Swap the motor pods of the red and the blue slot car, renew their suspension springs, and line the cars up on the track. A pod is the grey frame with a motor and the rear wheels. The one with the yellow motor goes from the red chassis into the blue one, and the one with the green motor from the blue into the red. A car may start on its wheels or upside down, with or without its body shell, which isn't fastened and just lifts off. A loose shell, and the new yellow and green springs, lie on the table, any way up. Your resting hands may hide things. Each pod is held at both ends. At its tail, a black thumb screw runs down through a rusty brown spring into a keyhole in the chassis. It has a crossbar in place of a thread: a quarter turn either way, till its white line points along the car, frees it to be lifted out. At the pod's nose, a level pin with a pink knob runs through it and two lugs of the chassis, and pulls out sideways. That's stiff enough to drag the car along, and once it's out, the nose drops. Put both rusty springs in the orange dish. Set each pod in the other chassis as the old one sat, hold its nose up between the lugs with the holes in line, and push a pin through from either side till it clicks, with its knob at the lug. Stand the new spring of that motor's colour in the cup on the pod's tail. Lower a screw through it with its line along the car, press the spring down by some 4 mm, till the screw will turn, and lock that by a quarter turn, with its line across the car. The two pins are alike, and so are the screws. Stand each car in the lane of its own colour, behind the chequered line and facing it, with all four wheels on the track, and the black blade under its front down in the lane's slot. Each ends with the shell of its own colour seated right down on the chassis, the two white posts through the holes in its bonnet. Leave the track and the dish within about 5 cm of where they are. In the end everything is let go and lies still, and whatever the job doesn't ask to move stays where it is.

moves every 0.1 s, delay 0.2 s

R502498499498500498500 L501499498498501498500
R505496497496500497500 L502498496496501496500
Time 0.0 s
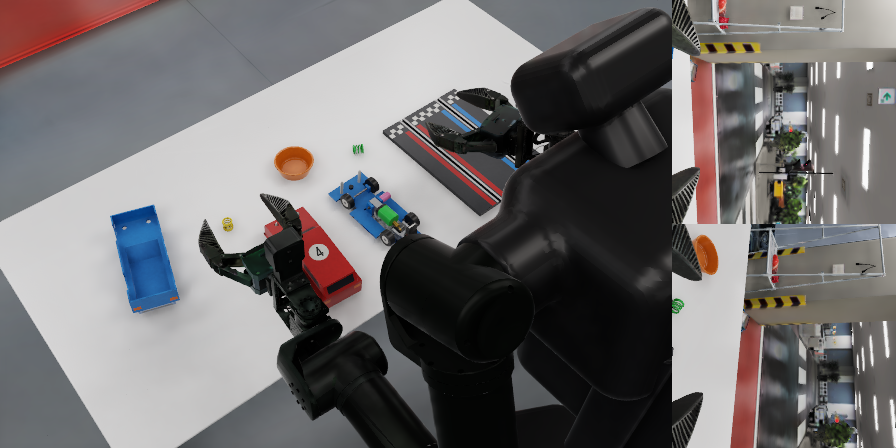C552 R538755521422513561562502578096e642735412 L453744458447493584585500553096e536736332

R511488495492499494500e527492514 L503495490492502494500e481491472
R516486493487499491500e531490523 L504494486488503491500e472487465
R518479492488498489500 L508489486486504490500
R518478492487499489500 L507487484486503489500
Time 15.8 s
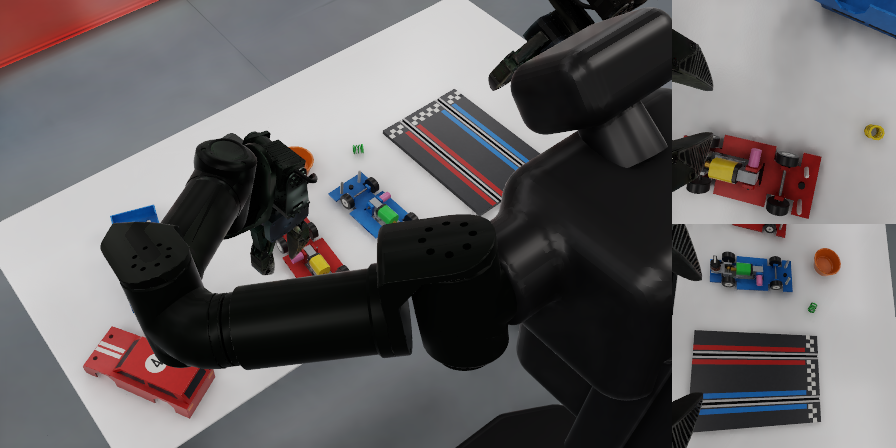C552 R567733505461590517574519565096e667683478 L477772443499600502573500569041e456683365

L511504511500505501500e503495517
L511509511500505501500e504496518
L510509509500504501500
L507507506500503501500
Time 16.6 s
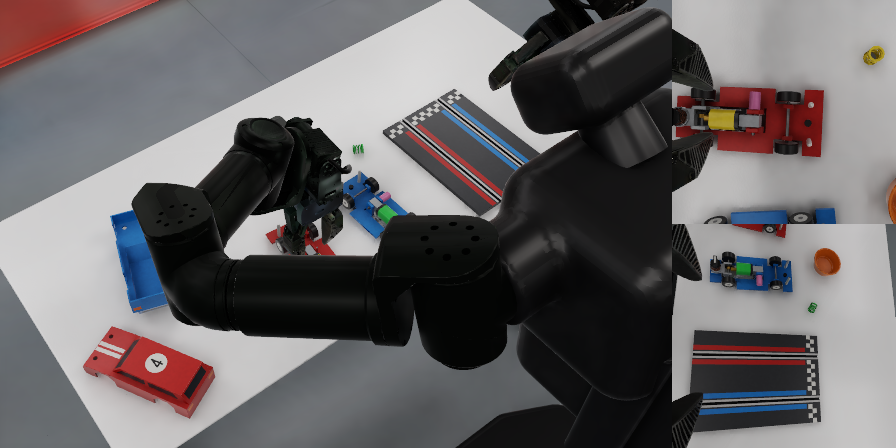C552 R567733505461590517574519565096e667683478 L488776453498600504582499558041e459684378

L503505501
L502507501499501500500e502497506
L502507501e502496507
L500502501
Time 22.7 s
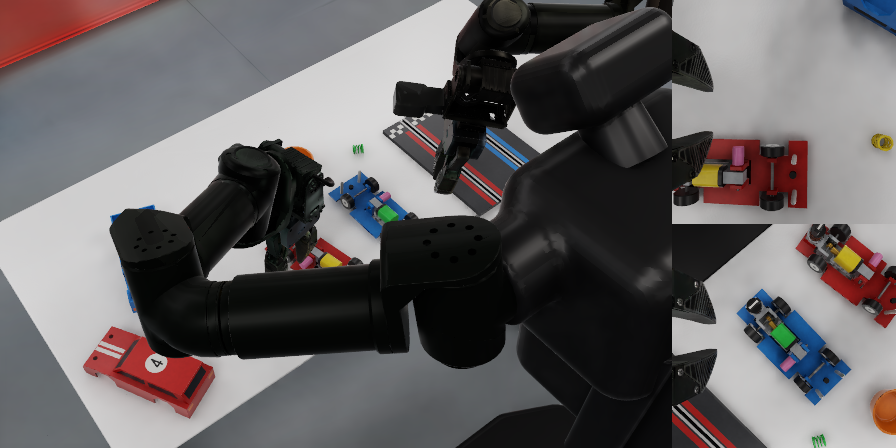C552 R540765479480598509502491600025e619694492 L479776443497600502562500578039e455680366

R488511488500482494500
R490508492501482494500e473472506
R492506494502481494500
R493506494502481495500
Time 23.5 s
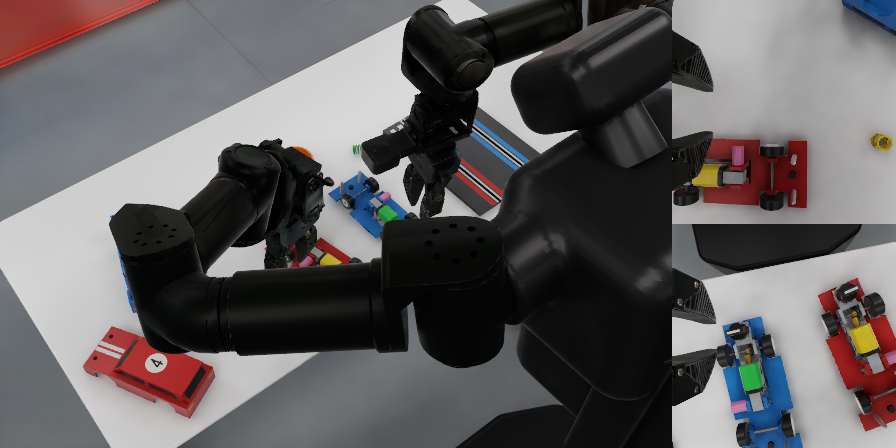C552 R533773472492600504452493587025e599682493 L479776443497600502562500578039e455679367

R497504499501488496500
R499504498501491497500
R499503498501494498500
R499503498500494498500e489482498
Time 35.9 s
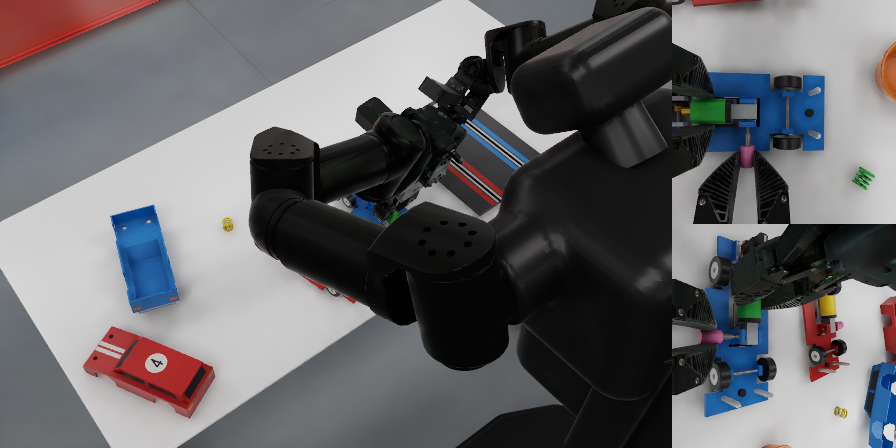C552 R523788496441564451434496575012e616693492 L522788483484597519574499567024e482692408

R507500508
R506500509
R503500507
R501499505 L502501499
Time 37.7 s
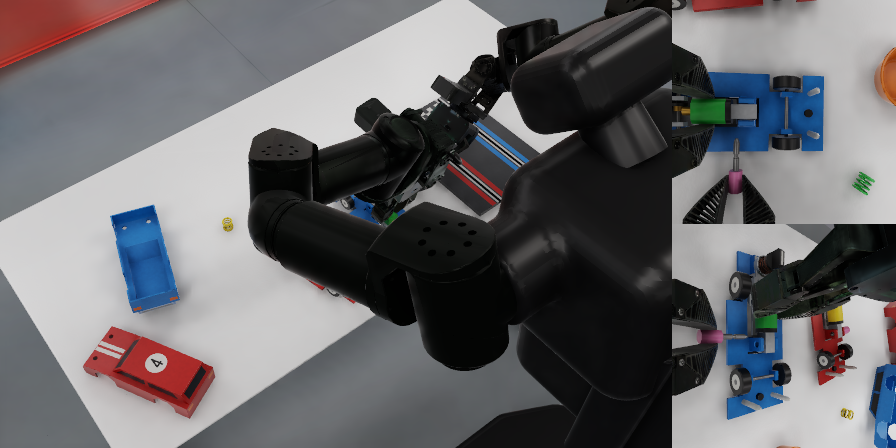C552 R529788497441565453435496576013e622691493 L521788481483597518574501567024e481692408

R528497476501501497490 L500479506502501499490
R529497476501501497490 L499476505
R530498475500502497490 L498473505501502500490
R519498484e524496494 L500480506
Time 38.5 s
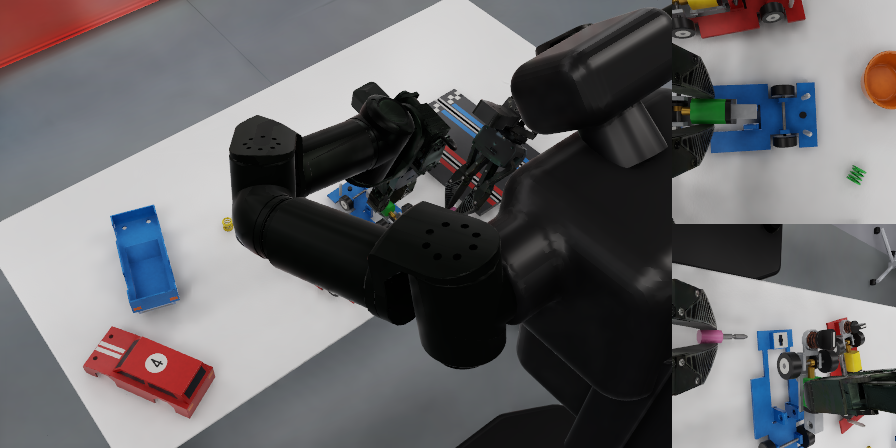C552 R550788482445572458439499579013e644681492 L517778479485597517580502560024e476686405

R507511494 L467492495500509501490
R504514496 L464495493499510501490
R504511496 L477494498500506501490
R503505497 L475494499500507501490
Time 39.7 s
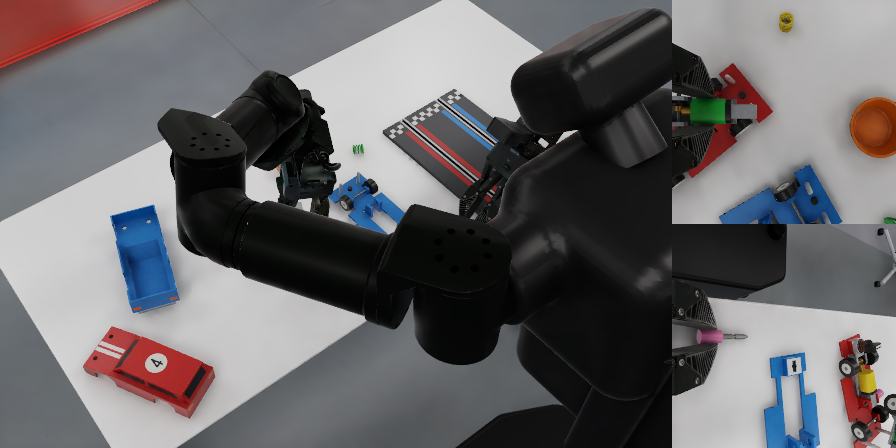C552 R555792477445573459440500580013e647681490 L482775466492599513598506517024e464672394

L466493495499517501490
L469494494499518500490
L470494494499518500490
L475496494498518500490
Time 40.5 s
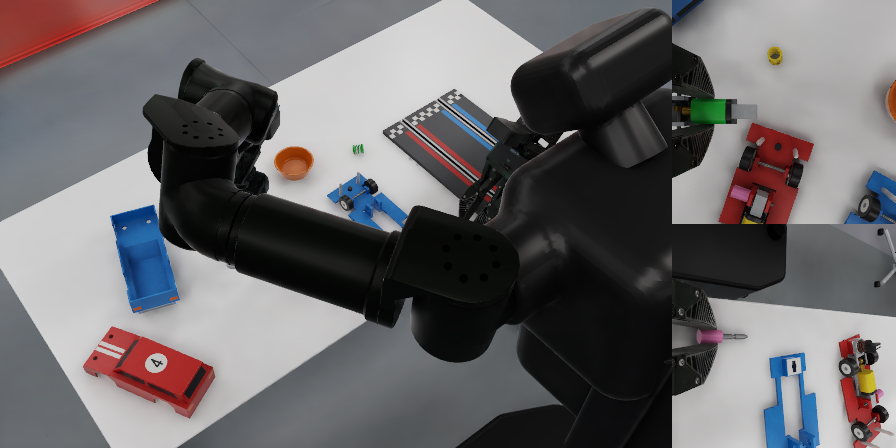C552 R555792477445573459440500580013e647681490 L458776458500600509593503462024e461665390

L497510500500519498490
L496511498499519499490
L495510499499519499490
L494510501500517499490
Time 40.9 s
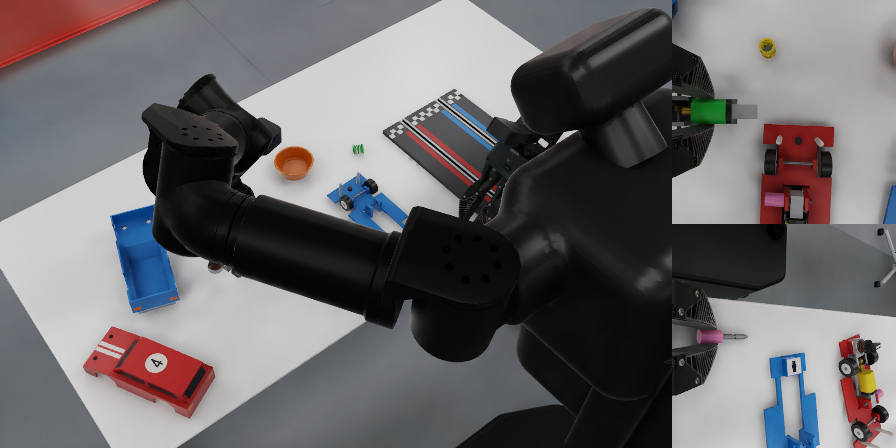C552 R555792477445573459440500580013e647681490 L454781457503600507578502438024e460665388

L496510501500513499490
L499507501500509499490
L501505503500505499490
L501504503
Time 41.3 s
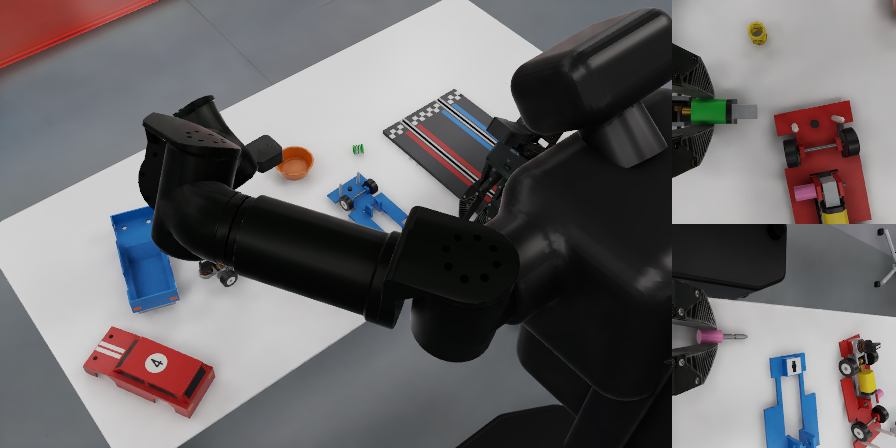C552 R555792477445573459440500580013e647681490 L452786456506600505563500422024e460667388

L501505503
L501505504
L502505504
L502504504501502500490
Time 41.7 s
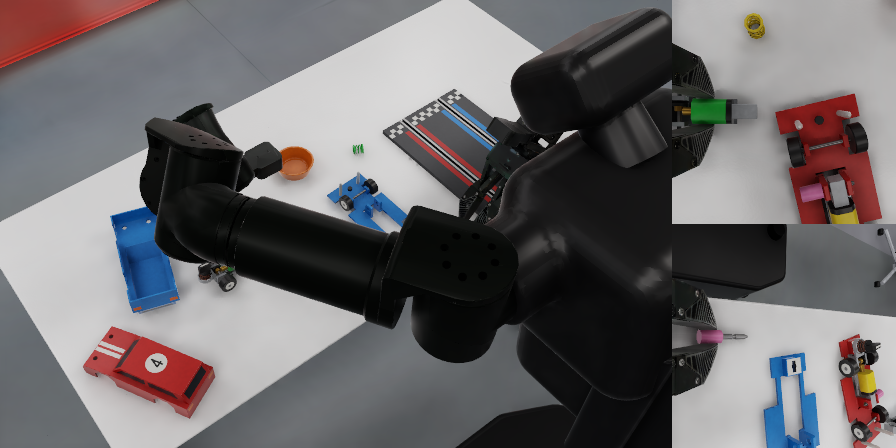C552 R555792477445573459440500580013e647681490 L452789456507600504561499421024e461669389

L502501504
L503500503
L503500502
L503500502
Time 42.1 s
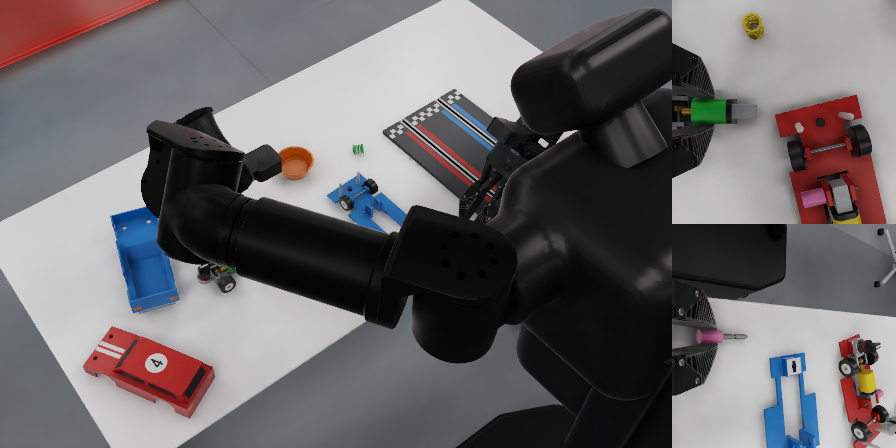C552 R555792477445573459440500580013e647681490 L451790456506600505560500420024e461670389

L503500502
L503500502
L503500502
L503500502
L503500502
L503500502
L503500502
L503500502
L503500502
R500500500501500499514 L503500502500501500517
R500500501501500499510 L503500502500501500517
R506493504500500500508 L503491502500501500514
R510486510 L501482502501500500506
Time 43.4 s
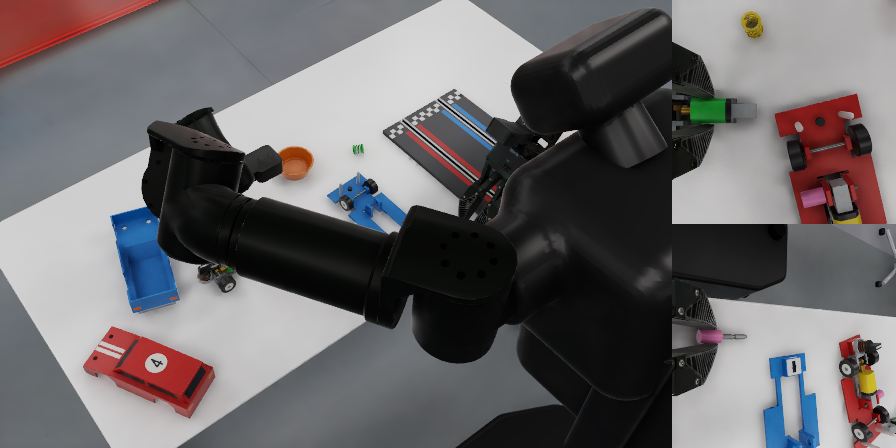C552 R555792477446573459439500580017e648681490 L451790456506600504560500420030e461670389

R508484510 L509475500501499500486
R503485508 L520474497500498501485
R500491504 L532480498500499501488
R498495503 L536487498501498500495
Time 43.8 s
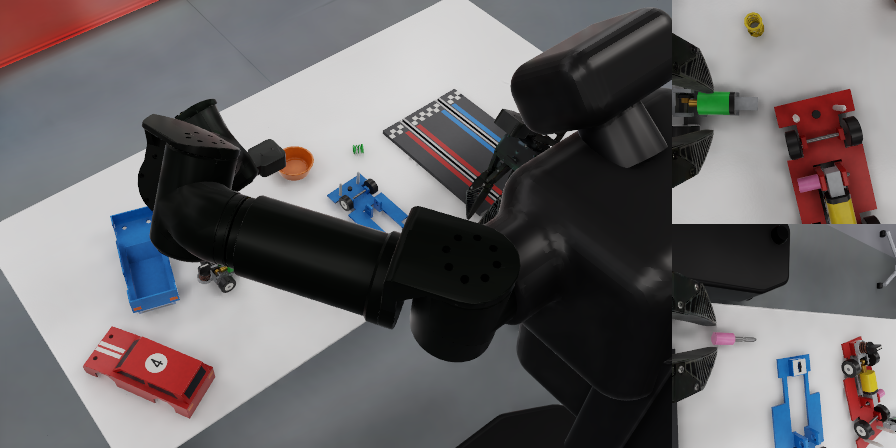C552 R559789479447574459440501580021e651679489 L454785454506600504561499421033e460666387

R497496501 L537492496501498500500
R497496501 L524493498
R497496501 L525493499500499500500
R497496501 L530492497500497501500
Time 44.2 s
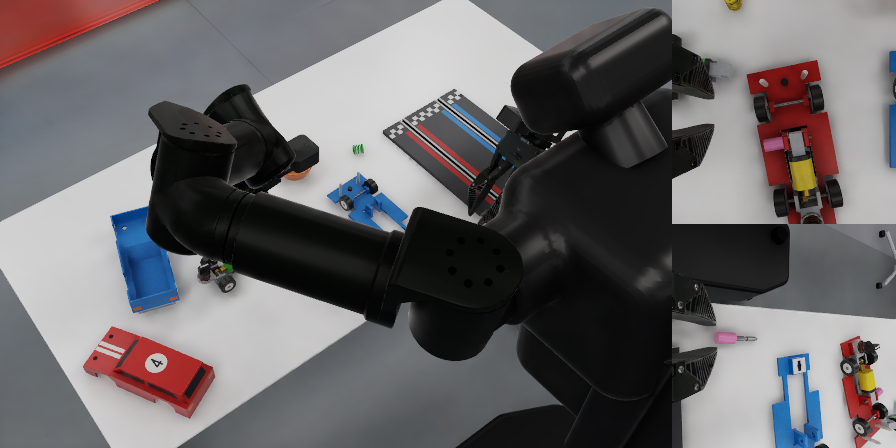C552 R560788480446574459440501580021e652678489 L467781452505600504564500423025e460663387

R498497501 L539492497500498500500e502506504
R499498501 L527495498e501507501
R499498501 L528495498501499500500
L531494496500497501500
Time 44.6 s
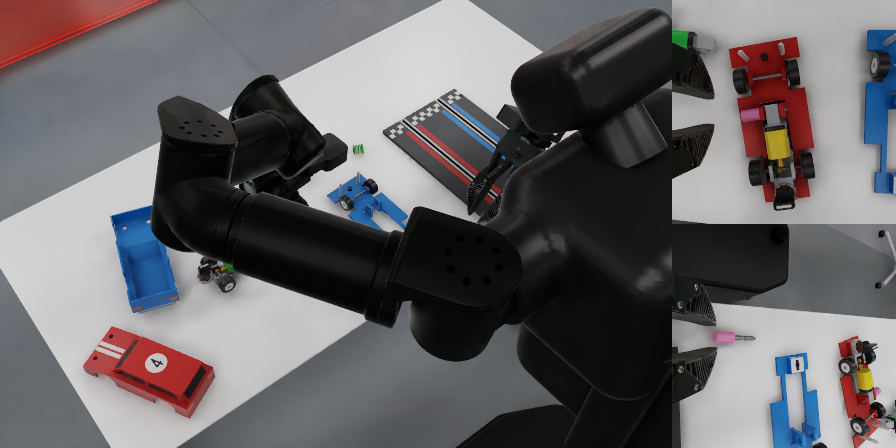C552 R559788480446573459440500580021e652678489 L478779450503600503567501426025e460663388

L540493496500497500500
L526495499
L524496498500498500500
L524495497500495501500
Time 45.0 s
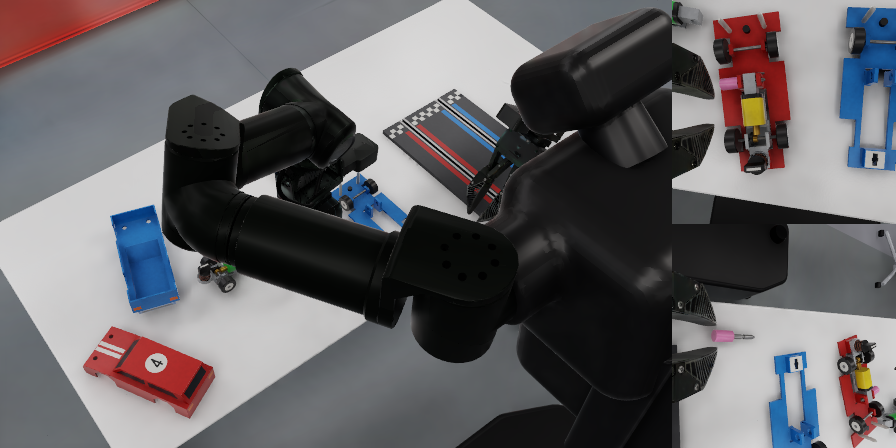C552 R559787480446573459440500580021e652678489 L490778448501600504570502429025e462667391

L526495499500496501500
L520496500500497501500
L517497500500497500500
L513497500e505491508
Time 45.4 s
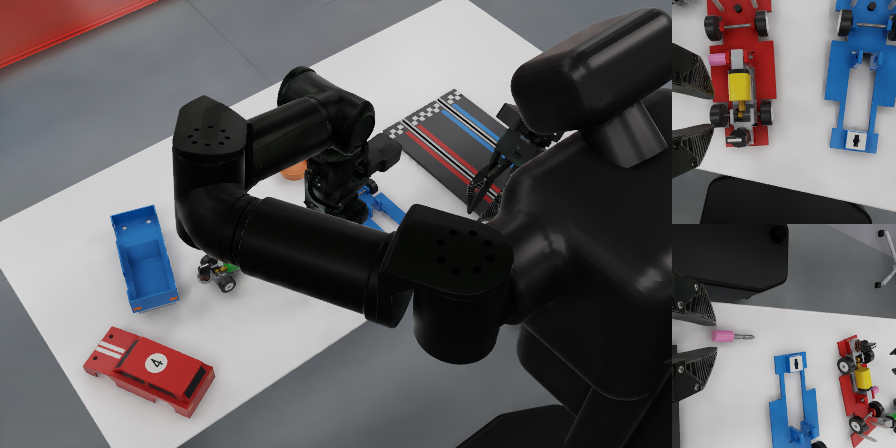C552 R559787480446573459440500580021e652678489 L498776446499600503574503433025e464670394

L508497501e503486507
L501496502501499502500
L505497501
L508498501500498500500
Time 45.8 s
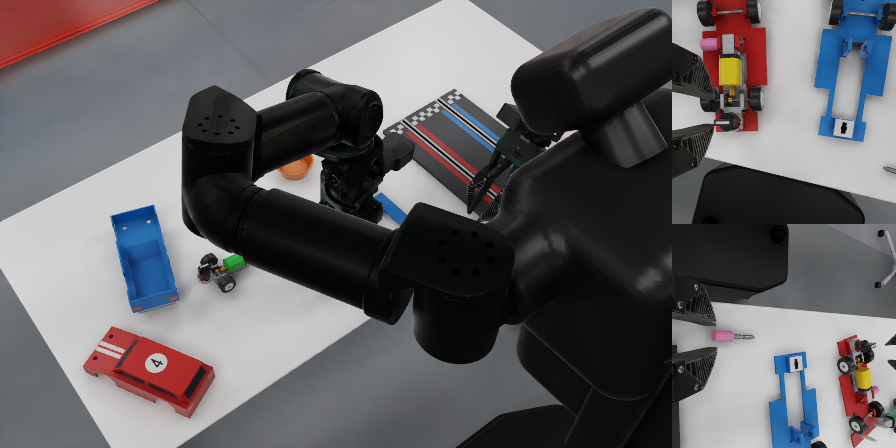C552 R559787480446573459440500580021e652678489 L503776446499600503576503435025e466669397

L508498500e504492507
L508497501500498500500e504490507
L503497501
L501498502
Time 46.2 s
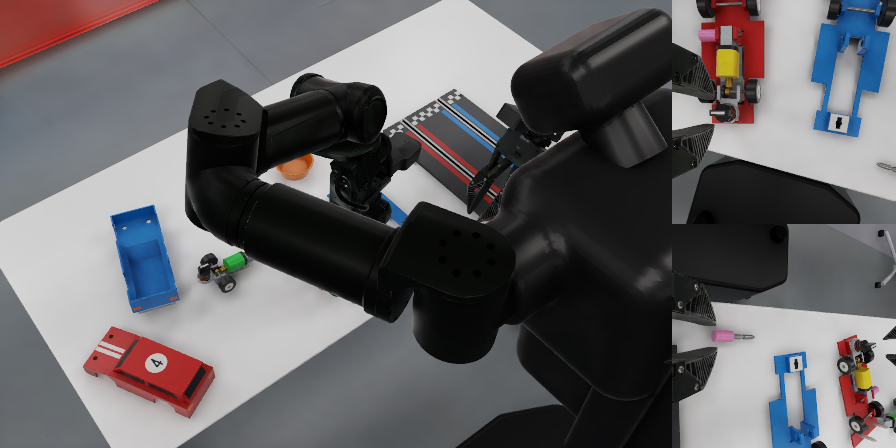C552 R559787480446573459440500580021e652678489 L506776445499600502578502438025e467668399

L500498502
L500498502
L500498502
L500498502
L501498501
hold
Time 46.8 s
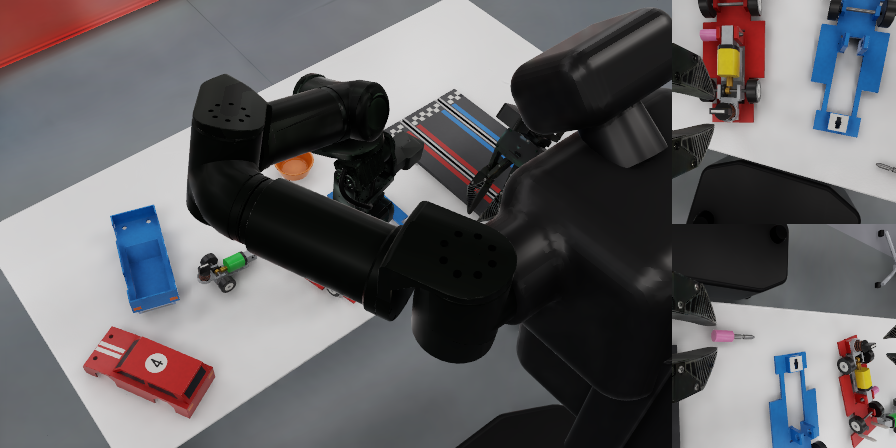C552 R559787480446573459440500580021e652678489 L507776445498600502578503438025e467667400

hold
hold
L500506500
L500511500500501500500
L500513497
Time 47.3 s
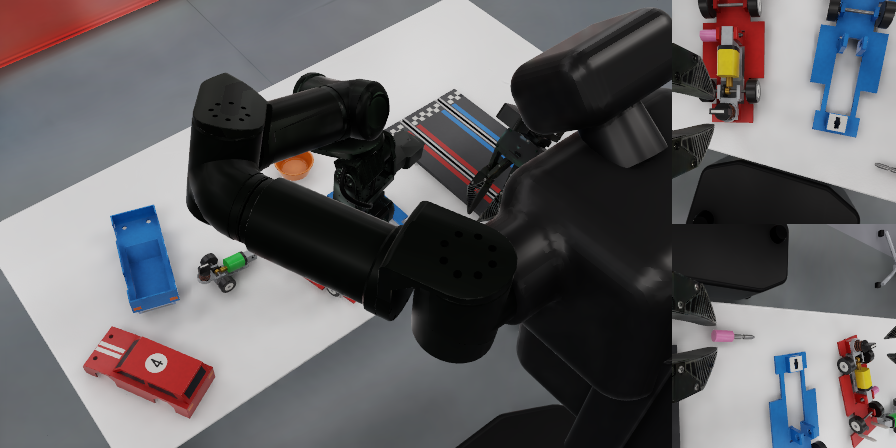C552 R559787480446573459440500580021e652678489 L507775446498600503578503438025e467667400

L500509497
L500508498
L500509499
L501509498
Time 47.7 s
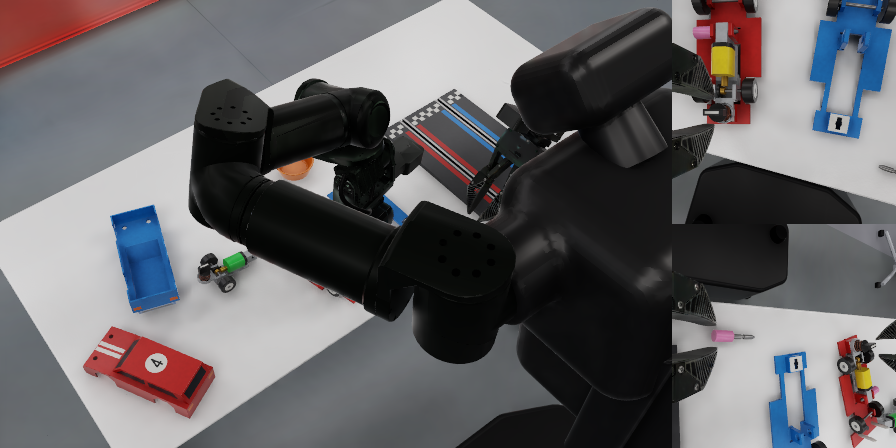C552 R559787480446573459440500580021e652678489 L506779446498600503578504437025e468669400

L500509498
L500507498
L500504497
L500502498
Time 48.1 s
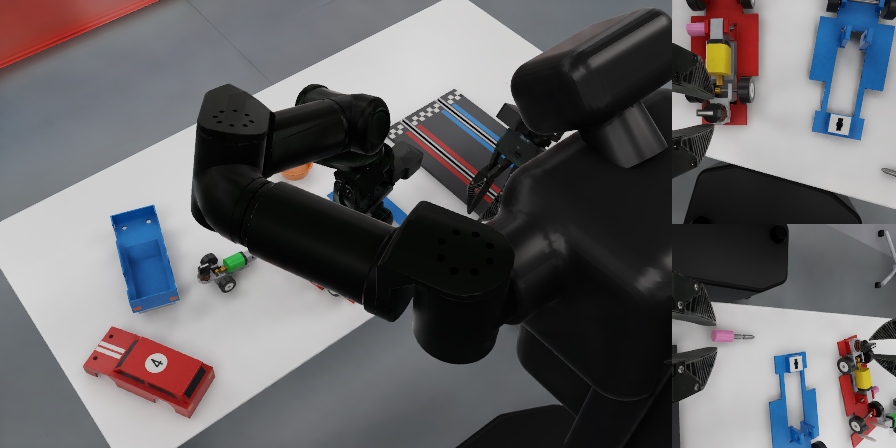C552 R559787480446573459440500580021e652678489 L506782446498600503578504437025e468671400

L500502499500501500475
L500502499500501500475
L501502498499500500484
L500501498499500500494
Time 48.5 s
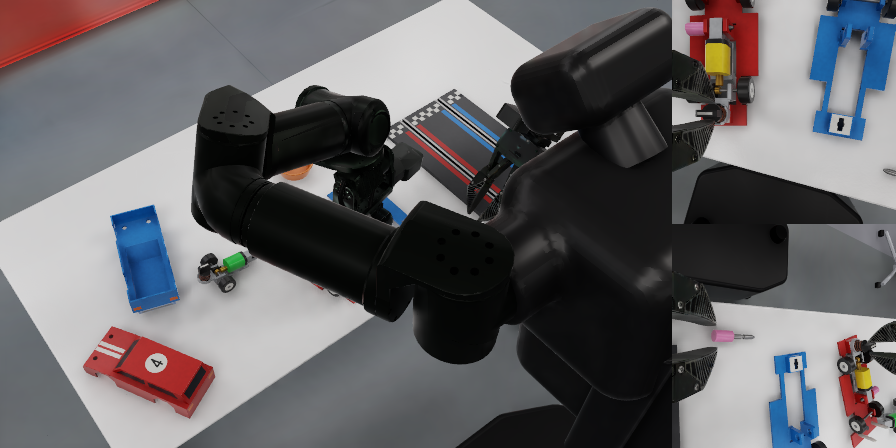C552 R559787480446573459440500580021e652678489 L506782446498600503578504437012e468671400

L500501499499519501494
L500501499499538501494
L502501497499544501494
L501501495498545501494
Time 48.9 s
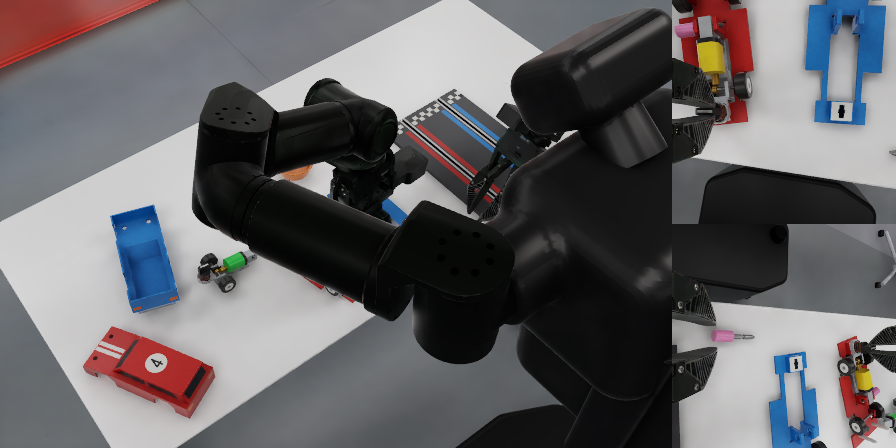C552 R559787480446573459440500580021e652678489 L506782446498600503564503423007e469668401

L499501494498545502494
L497501493498544502494
L496501494498543502494e503480500
L494501495498543503494e501487498
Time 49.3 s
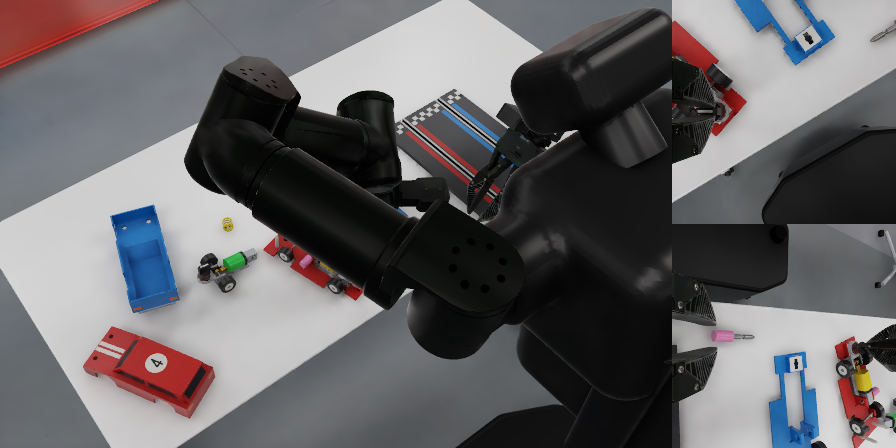C552 R559787480446573459440500580021e652678489 L508782447499600503502503400006e470656403

L495501496498538502494
L495501497498533502494
L494500497499518502518
L494500497499504501518e496503497
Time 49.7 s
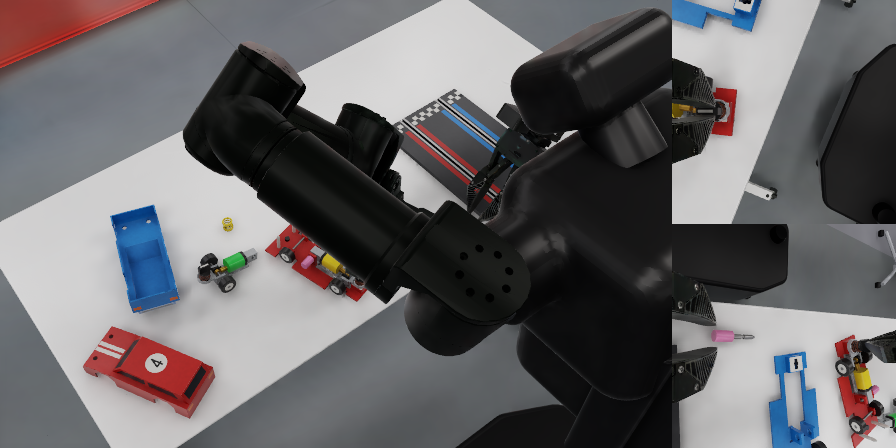C552 R559787480446573459440500580021e652678489 L508782446499600503444502417006e472650404

L497501499499500501515e495505496
L501500501500500500507
L501499503
L500499503
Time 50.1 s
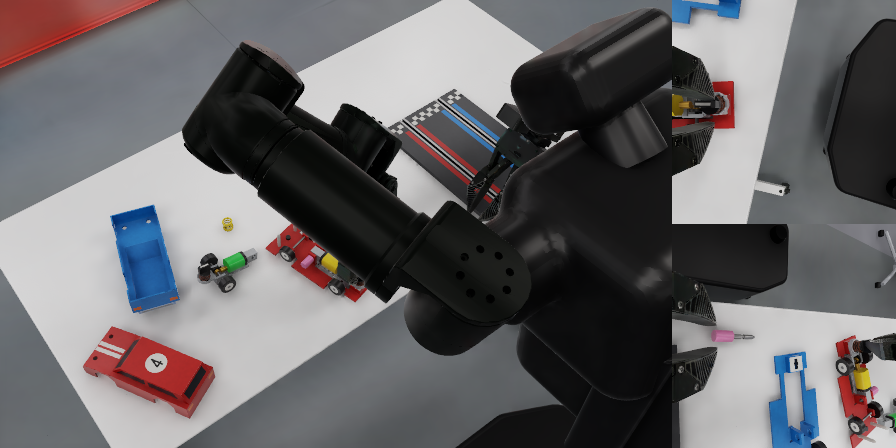C552 R559787480446573459440500580021e652678489 L506783445498600501436499423022e472649404

L500499502
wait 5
R496492498500502499500 L499490500
R493485497500504498500 L499479500501499500500
R482470493500507497515 L494473502504492496500
R474461490501510495515 L489472503506487494500e476491462
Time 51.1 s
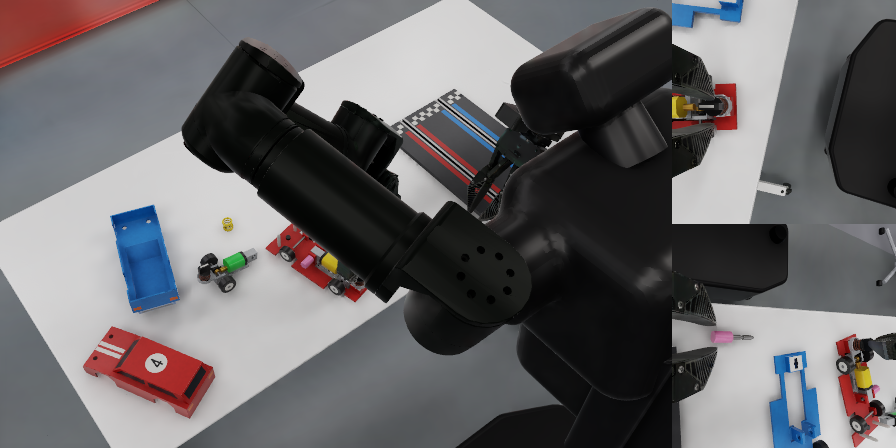C552 R559786479446574460441501581021e653677489 L506780445497600502436500423023e471648402

R466469485501509496511 L487482503506487494500e477499465
R465484484501508496505 L492492502506489494500
R468493483500508496500 L492497500505489494500
R467494483500508496500 L491499499504489494500
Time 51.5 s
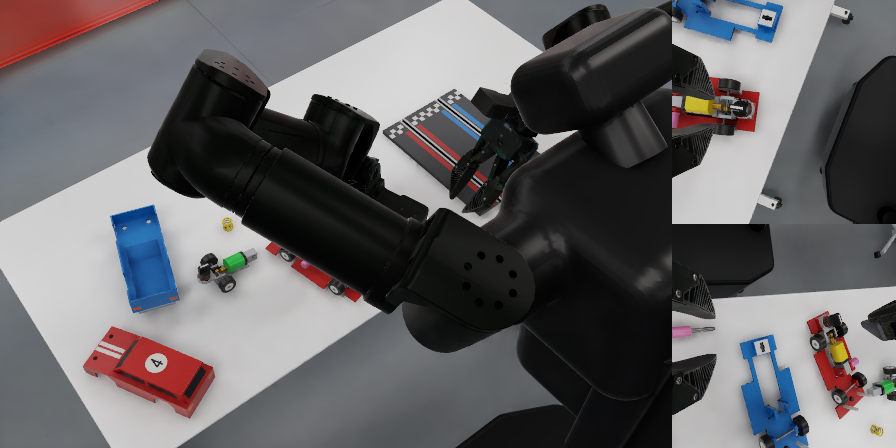C552 R549775476447579469455505589035e652672490 L503771447504599510449511415023e464645390

R467498484500508496500 L490501499504489494500
R465499482501508496500e465513509 L491501499504489494500
R467500483501510495500e464517507 L491502499503488493500
R465499482500511496500 L491502499504487491500
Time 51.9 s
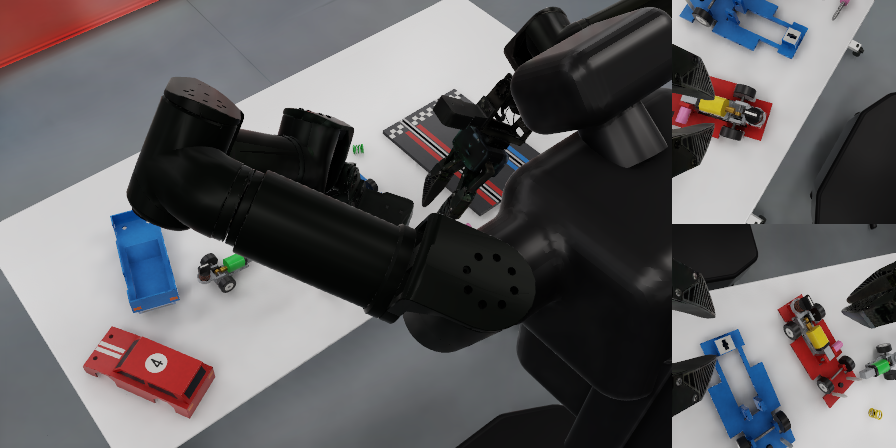C552 R535774470448582477469507595036e639673495 L499770448510598519464521409023e460647381

R472500487500509497500 L492502499503490493500
R473500487500511497500 L491503498503489492500
R471501487501516495500 L490502500504486490500
R468501483501516495500 L487502499504485488500
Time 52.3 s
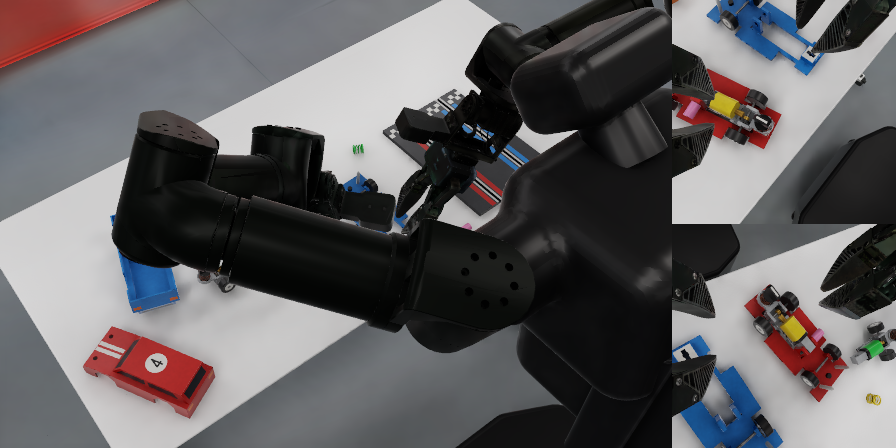C552 R523773464450586486486507599036e624679496 L495770448516595527482530406023e456651372

R468501483501517496500 L488502500504485488500
R469501485501518497500 L487503500503485488500
R470502484500517497500 L490503501503486487500
R474504486501517498500e470526484 L489504501503485486500e498521476
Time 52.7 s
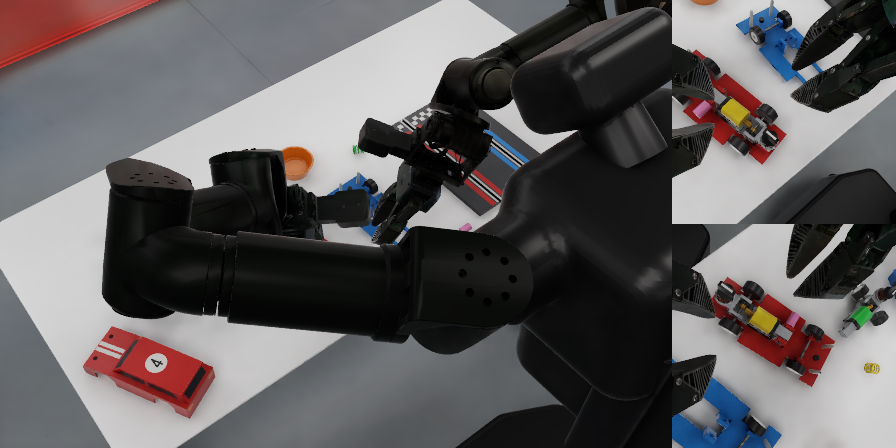C552 R511773459455589502513505599036e609685494 L490770449525589537507537407023e454656361

R478506487502518499500e474529482 L490506501503486486500e499521478
R485511486500518499500 L492510500502486486500
R488512489501518499500 L493512500502487486500
R492514493502518499500 L493513499501487485500
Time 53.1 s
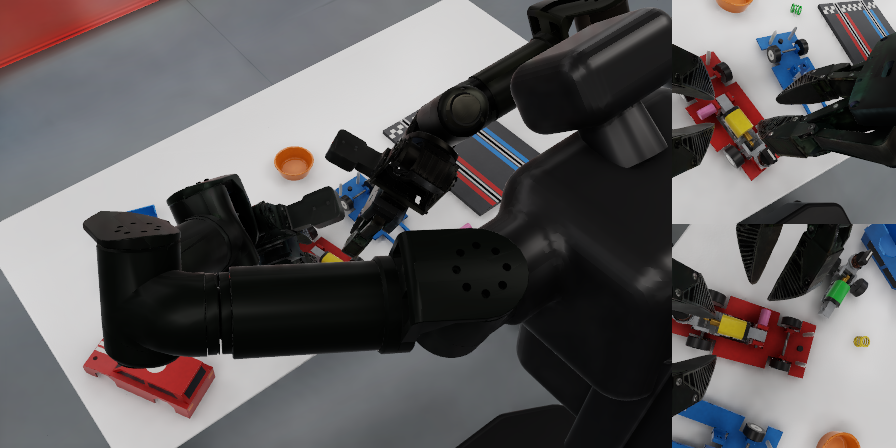C552 R501775455459590516539501592036e597694488 L486771450534581548533537413023e453664353

R494514492501517500500 L493514499501487485500
R498510494500509500500 L493514499501488485500
R500505495 L493515498500489484500
L492515498500489485500
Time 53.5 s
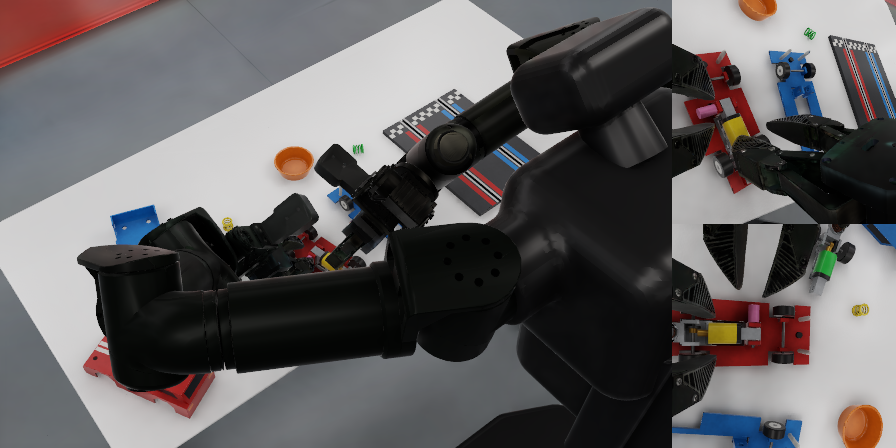C552 R498779453465589528561499580036e591702481 L484775451541571557555530422023e453670351

L495514498500491487500
Re495493502 L497512498499494490500
Re494492503 L497510498499495491500
L497508499500495491500
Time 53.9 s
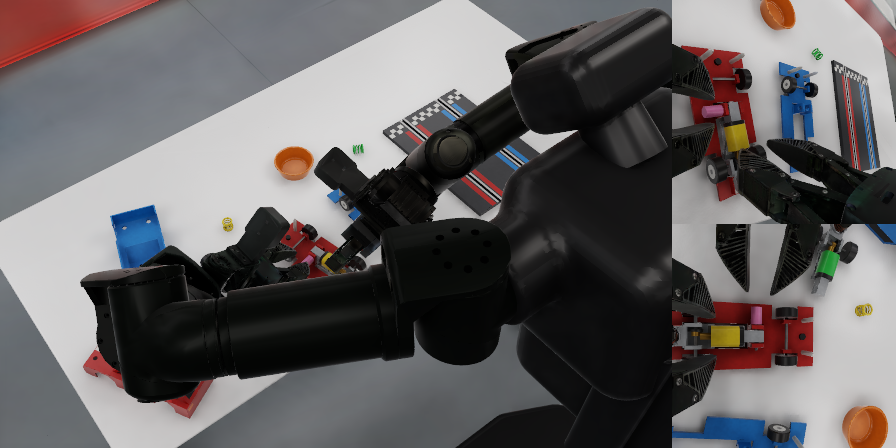C552 R498780453465590528561499579036e591703481 L482779451546562564571518431023e454677351

L497509498499495491500
L498508499499496492500
L499506499500497495500
L499506499500497496500
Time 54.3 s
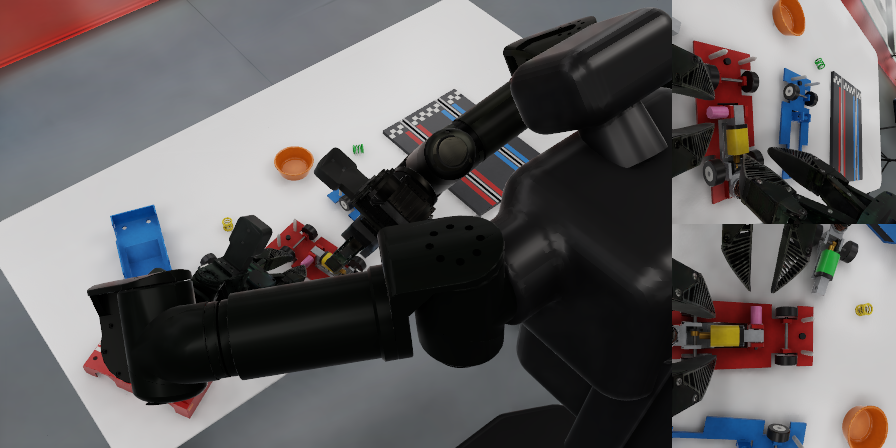C552 R498780453465589528561499579036e590702481 L481782451550555567577508436023e455682353

Re495493502 L500503499500498497500
Re495493502 L501502499
hold
hold
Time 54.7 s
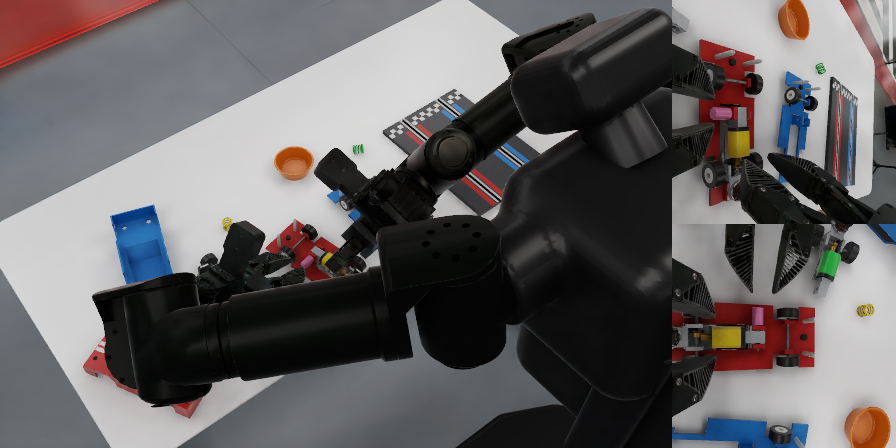C552 R498780453465590528561499579036e590700482 L480783451550553568579505439023e456684353

hold
hold
hold
hold
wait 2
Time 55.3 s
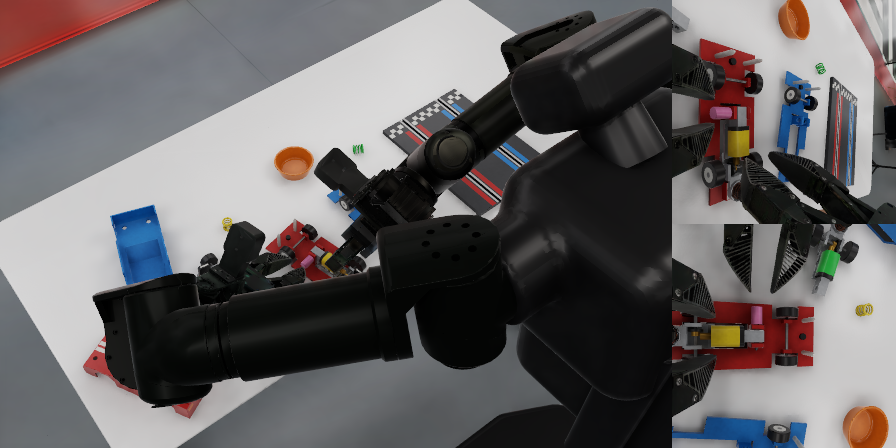C552 R498780453465589528561499579036e589700482 L480783451550553569579504439023e456685353

R497506502
R495512504
R494518507 L504504504499500501500
R494521507500501500500 L508508509
R496516506 L512510512
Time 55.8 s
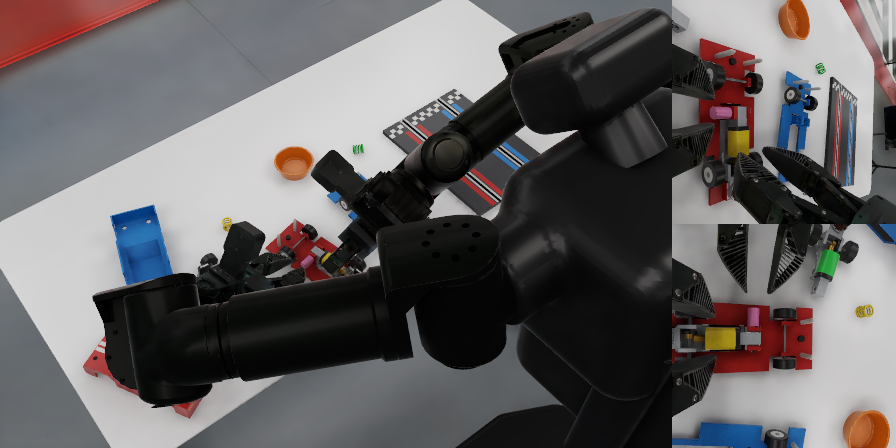C552 R496783454465589527561500579036e588700481 L480784452550553568579504439023e456685354

R499511504 L511512512499500500500
R499505502 L507509507
R501502501 L504504504
R500501501500500500476 L500502501
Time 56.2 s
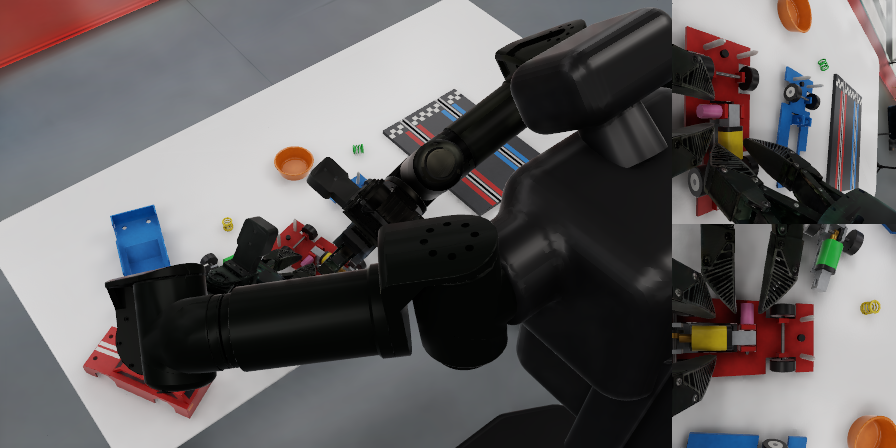C552 R495788455465589528562500579036e587702480 L485787456550554568579504439023e456687359

R500501501500500500476
R501501501500501499482 L499501500499500500477
R501501501500501499489 L499501500499500500477
R501501501500500500489 L500500500500500501484
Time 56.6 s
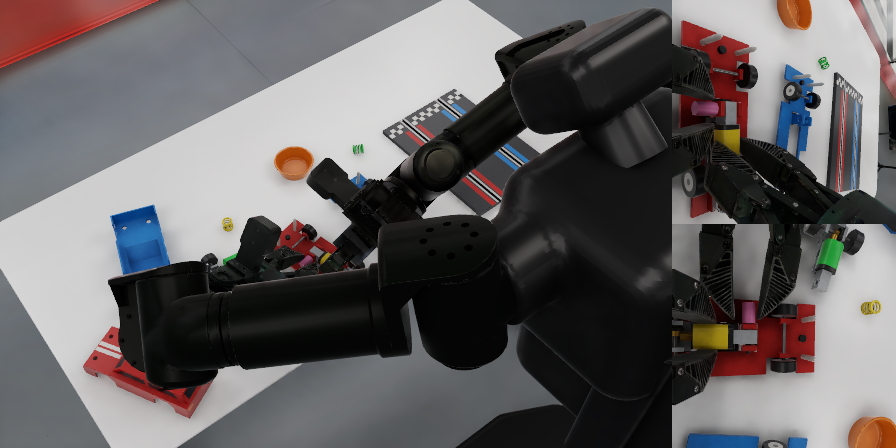C552 R494788455465589528562500579024e587702479 L485788457550554568579504439020e457688360

R501501501500500500489 L501500500500500501488
L501500499500500500488
L501500499500500500488
L500500498
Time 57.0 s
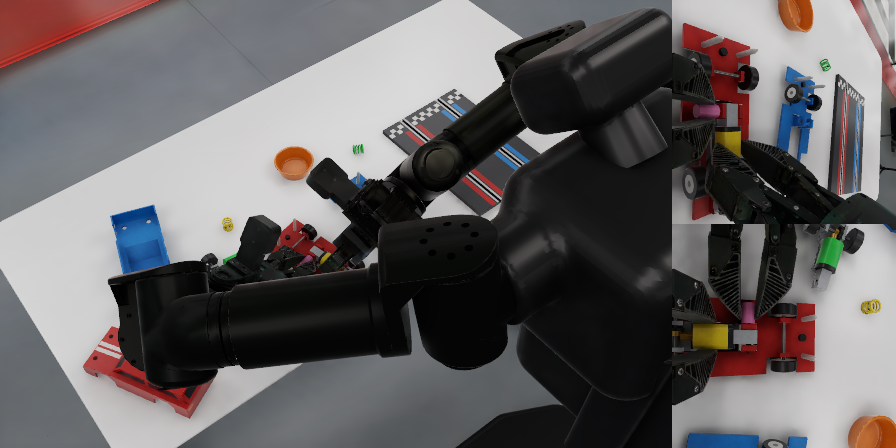C552 R494788455465589528562500579024e587702479 L485788457549555568579504439013e457687360

L499500497
L497500494
L494500492
R501501502 L491500489
R501501502 L491500490
R501501502 L492500491
